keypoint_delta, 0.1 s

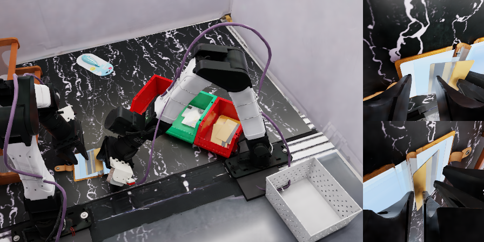R -236 934 706, -66 73 -17, -71 -68 -17, 13. L -306 943 721, 32 94 7, 91 -33 24, 31. Camera 964, 0 74 68, 100 0 0

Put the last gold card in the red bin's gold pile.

R498503500499497499505504500 L500514503496502498505499499
